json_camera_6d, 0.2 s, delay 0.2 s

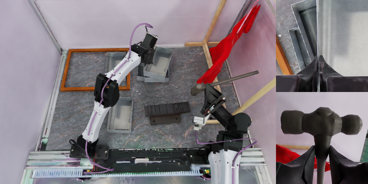R 292 -17 772, -64 -72 28, -15 -24 -96, 26. L 60 -186 1084, 21 -16 96, 95 26 -16, 3. Camera 998, -2 -48 -88
{"right": {"position": [0.292, -0.017, 0.772], "rotation": [-0.757, 0.652, -0.046, -0.150, -0.242, -0.959], "gripper": 0.026}, "left": {"position": [0.060, -0.186, 1.084], "rotation": [0.226, -0.951, -0.211, 0.951, 0.262, -0.162], "gripper": 0.003}}

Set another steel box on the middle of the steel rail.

{"right": {"position": [0.292, -0.019, 0.766], "rotation": [-0.754, 0.657, -0.022, -0.158, -0.214, -0.964], "gripper": 0.000}, "left": {"position": [0.088, -0.153, 0.967], "rotation": [0.482, -0.792, -0.375, 0.703, 0.605, -0.375], "gripper": 0.000}}
